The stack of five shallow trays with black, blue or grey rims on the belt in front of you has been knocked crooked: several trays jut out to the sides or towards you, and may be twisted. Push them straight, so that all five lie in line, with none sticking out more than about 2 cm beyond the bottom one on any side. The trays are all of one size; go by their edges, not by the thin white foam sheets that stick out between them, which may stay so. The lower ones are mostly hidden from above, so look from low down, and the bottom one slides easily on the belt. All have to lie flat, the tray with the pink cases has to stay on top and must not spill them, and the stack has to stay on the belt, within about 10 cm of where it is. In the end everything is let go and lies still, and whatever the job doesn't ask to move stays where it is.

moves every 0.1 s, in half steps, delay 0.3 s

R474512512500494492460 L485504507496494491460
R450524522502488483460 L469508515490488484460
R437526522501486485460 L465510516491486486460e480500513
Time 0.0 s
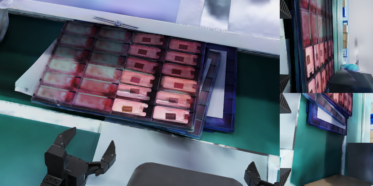C556 R584714341506558581600501492108e594694212 L470719367535529589593500464108e420691228

R437530521499486486460 L465508518493486485460e467496518
R436528527502484481460e534504550 L465512516490488484460
R439526522502486483460e531504546 L467512516491488486460
R439528522500486484460 L463508519491486486460e485502514
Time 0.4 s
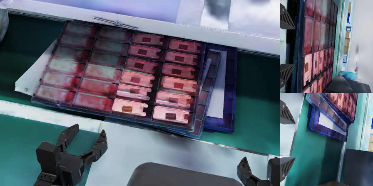C556 R576718346507556582599489499063e598694217 L464720370531530590595487472064e419691229

R436528525500484484464 L461510519490484482461e477500517
R442524524500486484477 L465508516491488486474
R444524523502486483491 L467510516491486486488
R438526526502486481500 L461510519490484484500
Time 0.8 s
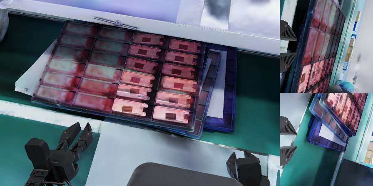C556 R564723351506554584597476508010e601696227 L457723373526534590595473483013e417692232

R444526523502486483500 L467510518492486483500e481500517
R440524526503486485500 L463508519492486483500e471496519
R442526525502486483500 L467512516490488484500
R446522523500488484500 L467510516491488488500
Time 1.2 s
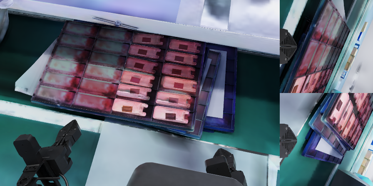C556 R553728355505552585592464516000e600700238 L451724377521537591592461495000e417693234

R468512513500492490500 L478504511494492493500
R472508513503494493500 L483504508496494493500e484496510
R474512512502494491500 L483504508496494493500e480494511
R471514509500494492500 L483508506495494495500
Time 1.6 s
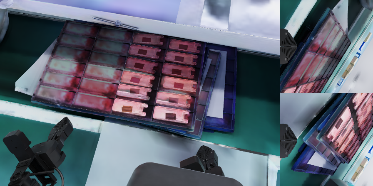C556 R543732359504551586586455523000e597702247 L445726379518541590588452504000e414693236

R479510509501496494500 L487506505495494495500
R483508508501496494500 L489504507497496495500
R487506507501496496500 L489502505499496494500
R487504507501496496500 L489504505e487494505
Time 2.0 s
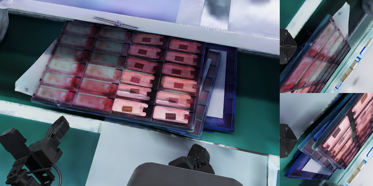C556 R539735361503550586583451526000e595703251 L443727380517543589585448509000e412693238

R487506505 L491502504497498497500e483494508
R487506505499498496500 L492506502495498497500
R489506505 L492504502
R495502503 L497502503
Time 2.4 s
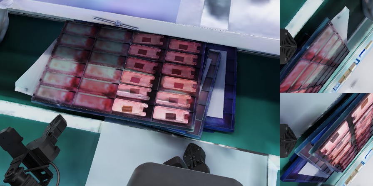C556 R537736363503550587581448527000e594703253 L441727381516543589583445511000e411693239

hold
hold
hold
R505498521
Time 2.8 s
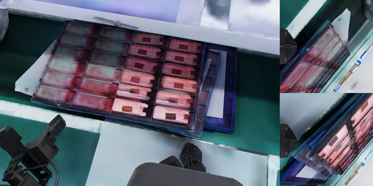C556 R535736363503550586580447528000e593703256 L440727382516544588583445512000e411693239

R510494545
R519492547
R523494538
R526498531
R528500533
R530500532 L514498509
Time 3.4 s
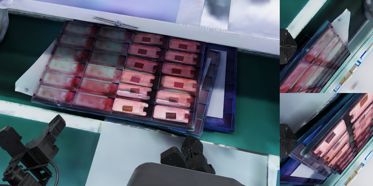C556 R537736370502550586580448529000e593703259 L440727382516544588583445512000e411693240

R532502532 L529498518
R532502532 L538494524
R532500534 L539494526
R523500521 L519496530
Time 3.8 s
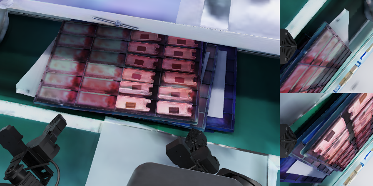C556 R540735376502550587580448529000e595701262 L443727383516544588583445513000e411695242

R514500509 L501498533e491508533
R509502504 L491500531
R509502504 L492500527
R509500502 L494502520
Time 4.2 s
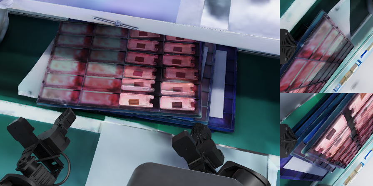C556 R543735379502550586580448529000e596700264 L447727389516544588583445512000e412698247

R507500503 L496502511
R507500503 L498502509
R506500501 L496502511
R506500501 L497502513
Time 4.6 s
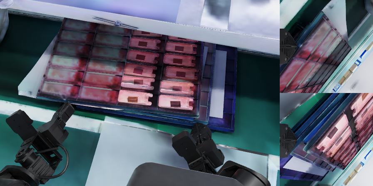C556 R543735380502550587580448528000e596700264 L445727393516544589583445512000e411699252

R504500501 L497500513
L497502513
L497502507
hold
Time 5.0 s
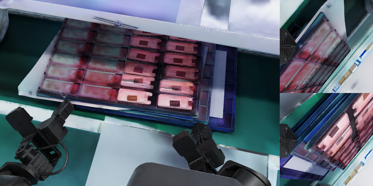C556 R544735380502550586580448528000e596700264 L445727396516544588583445512000e411699254

hold
hold
hold
R518494480497494495500 L473492490494494493500
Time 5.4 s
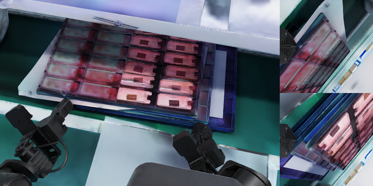C556 R544735380502550586580448528000e598699263 L444727397516544589583445512000e410699254

R534486459493490489500 L447484481489488488500
R531478448491488490500 L430474479489486488500
R533480456492488492530 L427476488489488488530
R544480467492488492530 L422480499489488488530
R550480474491488490525 L421482506489488488526
R550478486491488490510 L423488512489488488511
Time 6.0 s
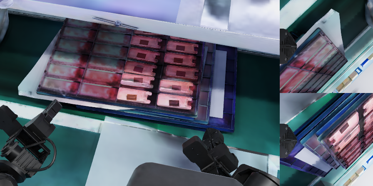C556 R553732372502554584574442536005e607694261 L433724393514550585575438524004e408697253

R552478494492488492500 L422490520489486488500
R555478500492488492500 L423490524487486489500
R551482517491488490500 L432492536487488489500
R547488534491488490500 L435494548489488488500
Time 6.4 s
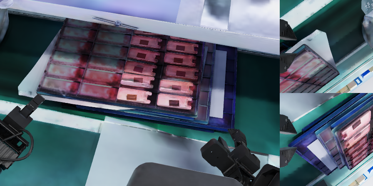C556 R566729369501560580566440545030e618685260 L419722395512557581566434536029e403694256

R542492540491488490500 L442496550489488488500
R532500548491488490500 L462504558489486488500
R519504557491488490500 L485510569489486486500
R511506559491488490500 L498512570489488486500
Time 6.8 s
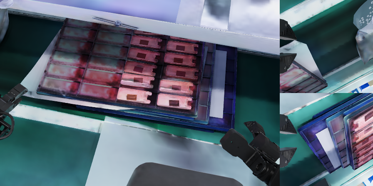C556 R577727374500565576558438553030e625675263 L406721402511563577557432547029e399693267

R506508560491488490500 L504510573489488486500
R502510563491488490500 L515514573489488486500
R500512564491488490500 L520516571489490486500
R502512561491486490500 L520516571489490486500
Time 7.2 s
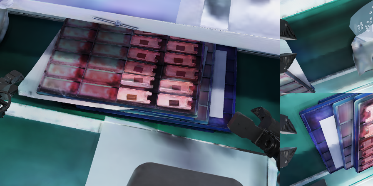C556 R583728386500570572549437561030e626670272 L404724416510569572545432558029e398692282

R502516561490486490500 L518516572489488486500
R504518561490488490500 L522518569488488484500
R500520562491488490500 L523522566486488485500
R501524559491488490500 L521526567487488487500
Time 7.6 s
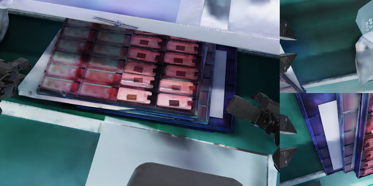C556 R586731399501574567539438568030e622667282 L407728430512574566534434567029e403691299

R500526553490488490500 L519524563489488488500
R495518534492492494500 L511516541494492491500
R494516526495494495500 L509514531494494493500
R491520523495492495500 L507518529494494493500
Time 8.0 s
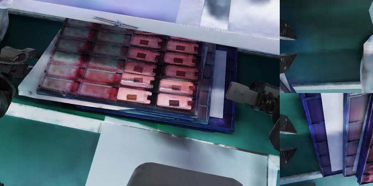C556 R588735411502578562529440574030e617665292 L411734442514579560521438576029e411688314

R490520521495492495500 L511516528494496493500
R491518516495494497500 L507514523495496495500
R491516512495494497500 L504510519497496497500
R490514510496494499500 L507510515497496497500
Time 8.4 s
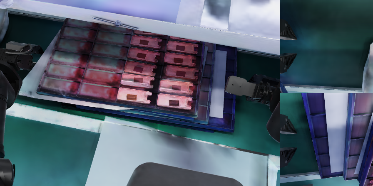C556 R589737417503579561525441577030e613664297 L413737448516580558515440579029e416684322

R488512509496494499500 L505508511
R489512507498496498500 L505506513498498498500
R487512507498496498500 L503506512
R487512507496494499500 L505506513497498497500
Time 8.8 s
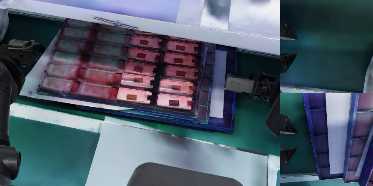C556 R590739420503581559522442578030e610664300 L414739451517581556512442580029e419680328

R488510503496494499500 L504506507
R487506499 L503500505
R487506495
R485506495
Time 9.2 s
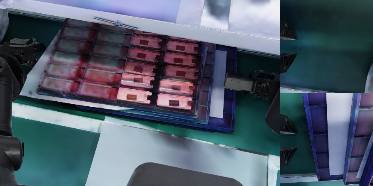C556 R591740422503581558521442579030e608664302 L414741453518582555510443582029e420677331

R485506495
R487506495
R489504498
R494502499
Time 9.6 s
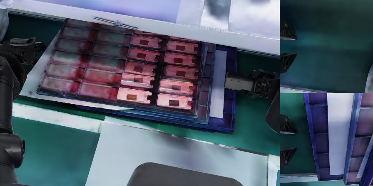C556 R590740422503581558520443579030e607664302 L414741453518582555510443582029e421676332

R496502499
hold
hold
R492500502 L520500497
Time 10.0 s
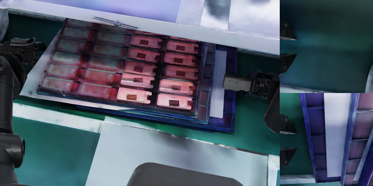C556 R589741422503582558519443580030e607664302 L415741453517582555510443582029e421677331

R484500504 L538500497500502500500
R479500505 L550502493
R479500505 L545502490
R481500504 L547502489
R481500504 L547502489
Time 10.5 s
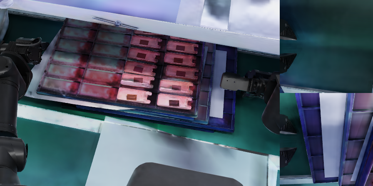C556 R586741422502582558519443580030e606664303 L421740453518582555511443582029e423680330

R488500503 L553502490
L557502489
L555502489
L553502490
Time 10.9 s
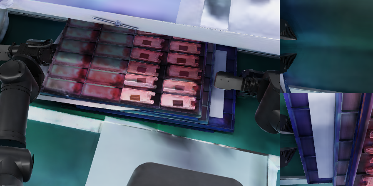C556 R582741423502582557519443580030e604664304 L429740451517582555510443582029e426685327

R492498502502498500500 L541502493
R482496502 L536502494
R475494499500496500500 L534502494
R467490499500494500500 L534502496
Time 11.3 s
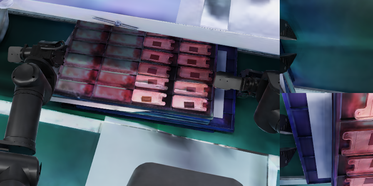C556 R582741423503582558519443580030e604664305 L436740449516582555510443582030e429689325

R461488501500492502500 L530504497
R457488502501492504500 L526504498
R451486503501492504500 L522502497
R448486504501492504500 L520502497
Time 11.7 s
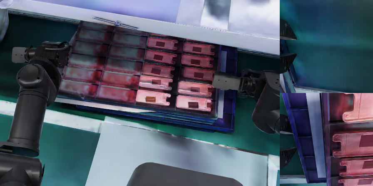C556 R582740422504582557518443580030e604664305 L439740449516582555510443582030e430690324

R442484507501490504500 L518502498
R436482508501490506500 L518502498
R432482509503490505500 L518502498
R427482511503490505500 L518502498
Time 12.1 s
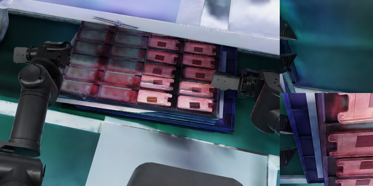C556 R582740422505582557518443580030e603664305 L440741449516582555510443582030e430690324

R423482512504490507500 L518502498
R417482513504488507500 L518502498
R417482513504488507500 L520502497
R421482512504488507500 L520502497
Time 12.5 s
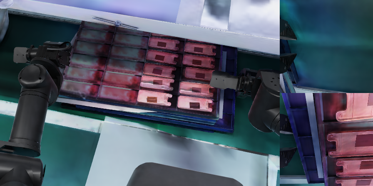C556 R581740422507582556519443580031e602664306 L439741449516582555510443582030e430690324

R423482512504488507500 L520502497
R419482512504488507500 L520502497
R416482511504488507500 L520502497
R416482511504488507500 L520502497
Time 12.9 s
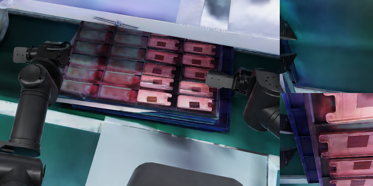C556 R579740423507582556518443580031e600664307 L439740449516582555510443582030e430690324

R416482511504488507500 L520502497
R423482512504490507500 L520502497
R423482512502490508500 L520502497
R419482512504488507500 L520502497
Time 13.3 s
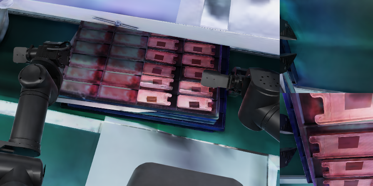C556 R575740423506582557518443580031e599664308 L439740449516582555510443582030e430690324

R416482511504488507500 L520502497
R500500500500500500500 L500500500500500500500
R500500500
R502500500
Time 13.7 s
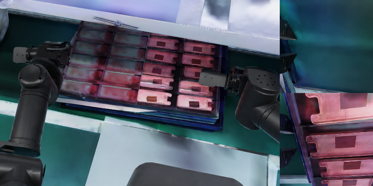C556 R574739424507582556519444580031e598664308 L439740449516582555510443582030e430690324

hold
hold
hold
hold
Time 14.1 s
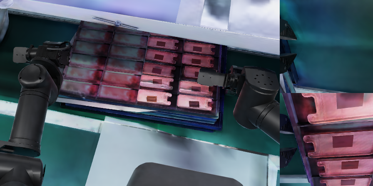C556 R574739424507582556519443580031e597664309 L439740449516582555510443582030e430690324

R500502502503496505500 L504502499500502498500
R501504504505494511500 L506504499500504498500
R492502502502496508500 L506504499
R484500500500496502500 L506504499
R473496500 L510504498
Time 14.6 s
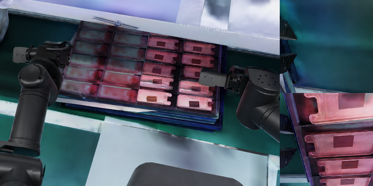C556 R574739424503582558519443580031e598665308 L439740449516582555510443581030e430690324

R467492499 L514504499
R463490500500494502500 L516502498500504498500
R459490501500492502500 L516504498
R455488502500492502500 L516504498
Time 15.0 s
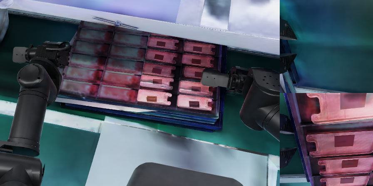C556 R574739424503582558519443580031e599665307 L439741449516582555510443581030e430690325

R451486501501492504500 L518504498
R447484502501490504500 L518502498
R444482505501490504500 L520502497
R440480508503490505500 L520502497
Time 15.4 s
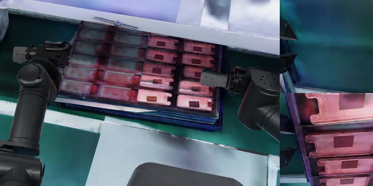C556 R573739424504582557518443580030e599665308 L439741449517582555510443581030e430690325

R436480508503490505500 L520502497
R432480509503490505500 L520502497
R428480510503490505500 L520502497
R425480513506490507500 L520502497
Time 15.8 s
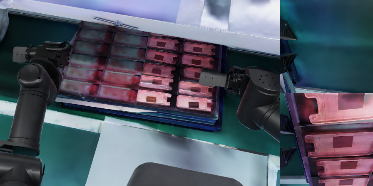C556 R573739423505583556518444581031e598664308 L439741449517582555510443581030e430690325

R421480512506488507500 L520502497
R423480512504488507500 L520502497
R500500500500500500500 L500500500500500500500
R500500500
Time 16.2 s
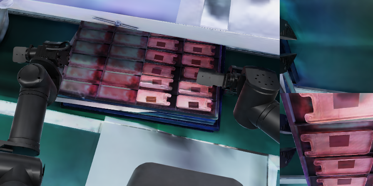C556 R572739423505583556518444581031e597664309 L439741449516582555510443581030e430690325

R484498504
R488498503
hold
hold
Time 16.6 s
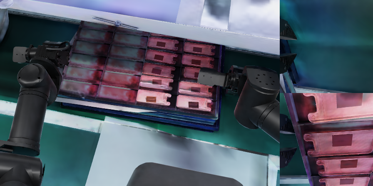C556 R571739423506583556518444581031e597664309 L439740449516582555510443581030e430690325

hold
R517490486504498501500 L474494502504504499500
R534480470509498502500 L443488503506506501500
R548480460511502502500 L417484505508506500500
R531490472506502501500 L433492501
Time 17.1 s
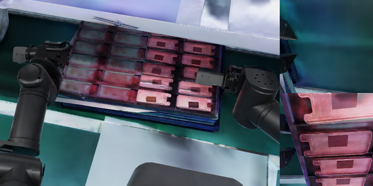C556 R572737423504582557518443580031e600664307 L439740449518581556512442581030e428689325

R508490461506500501500 L445490476504500501500
R496482446510500500500 L455480455506504501500
R495482431510500500500 L434476443507504503500
R494492456 L454482468505502503500
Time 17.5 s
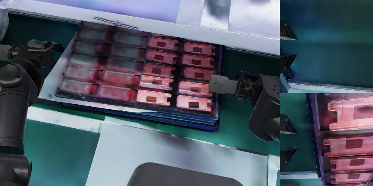C556 R578733416504578562519438576031e610665299 L430737449522578558515438577030e421688322

R493492459506498501540 L466486460505502503540
R492484448511500502540 L477478444508504500540
R489486433509500502540 L466476430509504502540
R490492455504500501540 L471484453505502503540
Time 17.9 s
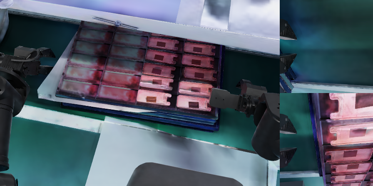C556 R577730407504574567518434572039e616666292 L424733440524576561519435574038e415692312

R490488457506500501539 L473482455505502503540
R492480448510500500528 L477474444508504500530
R487482435510500500515 L470472433509504502517
R492490457506500501505 L474482457505502503506
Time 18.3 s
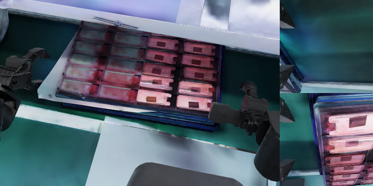C556 R575727397504570571519430568093e621667285 L422729429527573563521432570091e410696300

R488474447509500502500 L477466444507504503500
R490450430515500501500 L478444421511508502500
R482434420515498501500 L474424414513508503500
R485428427515500501500 L480416421513508503500
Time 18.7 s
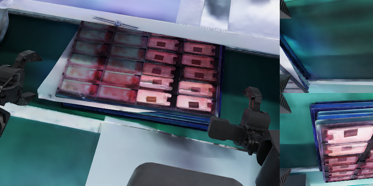C556 R574722386504565576520425563108e624668278 L420724417531569565524428565108e406697288

R489454461511500502500 L484446456509504502500
R494488485 L483482488
L490498500
L490498502
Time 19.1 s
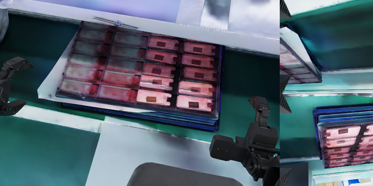C556 R570710373503557582520419555108e628667272 L418710403535564569528423557108e403697277

L490498502
L490498502
L492500502
L496500499
hold
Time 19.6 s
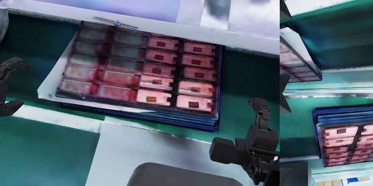C556 R570710373503557582520419556108e628667271 L418710403535564569528423557108e403697275

hold
hold
hold
hold
